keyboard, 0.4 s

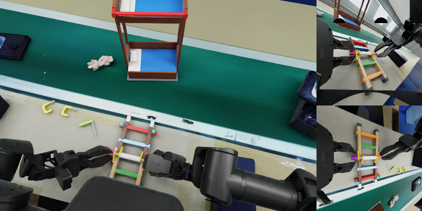R -20 840 121, -47 86 20, 24 -9 97, 37. L -195 839 153, 80 50 34, -13 69 -71, 22. Camera 881, 0 92 39, 100 0 0

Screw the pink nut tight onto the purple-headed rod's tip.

R> d1 f2 w3 i22 l5 L> x22
